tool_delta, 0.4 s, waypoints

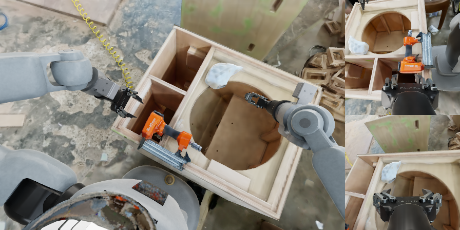R 312 731 292, -5 84 54, 93 24 -29, 100. L -131 731 253, 43 90 -6, -44 15 -89, 56. Camera 1605, -1 95 30, 100 1 0

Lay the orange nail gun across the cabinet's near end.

done
